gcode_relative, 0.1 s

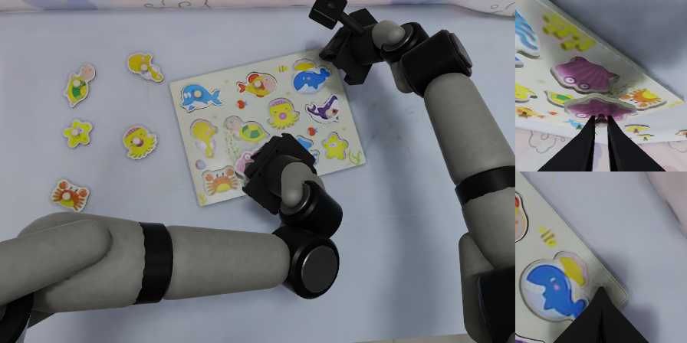R 580 -227 19, 26 44 -86, 87 -50 1, 0. L 383 -87 49, 33 38 -86, -78 63 -2, 11. Camera 292 -55 620, 14 -6 -99, -5 -100 6

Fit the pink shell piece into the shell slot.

T2 G91 G1 X0.5 Y-3.5 Z-2.5 A0.0 B0.0 C-0.4 S5.4
